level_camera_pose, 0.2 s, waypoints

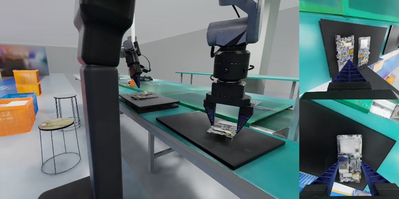R 245 194 449, 10 99 13, 78 1 -63, 71. L -70 141 986, 29 90 -33, 44 -44 -78, 0. Camera 232, 0 23 97, 100 0 0
R561548362510599513578501437071 L482535497529590467544456422000

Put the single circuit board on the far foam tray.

R562544363511598514578501437030
